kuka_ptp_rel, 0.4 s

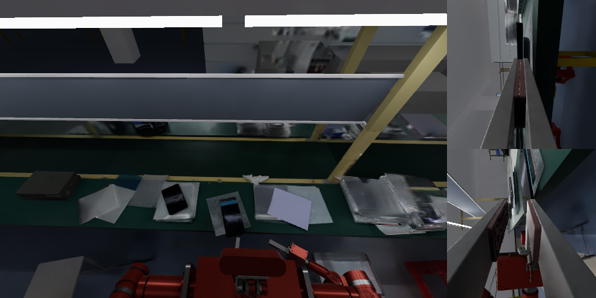R joints 76 -51 -112 -106 125 32 -12, 246 -174 71, 49 86 -14, -7 -12 -99, 16. L joints -52 -110 151 -69 143 63 -21, 269 4 21, 99 -14 -4, -4 0 -100, 0. Camera -53 55 1137, 68 4 -74, 5 -100 -2

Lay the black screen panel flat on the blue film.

R: GRIP(17.1)
L: PTP_REL {A1 -1.23, A2 -0.31, A3 -1.11, A4 -1.42, A5 -0.87, A6 -2.38, A7 0.70}
